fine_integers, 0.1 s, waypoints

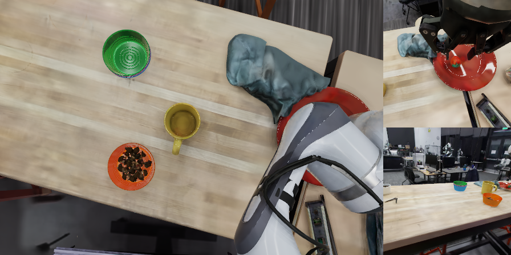R 479 -442 89, -1 2 -100, -42 -91 -1, 61. Camera 455 -133 823, 5 0 -100, 5 -100 0
47948,-44151,8927,-30522,6751,220,6114

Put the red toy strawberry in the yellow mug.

48341,-44446,6080,-30646,6776,-17,6224
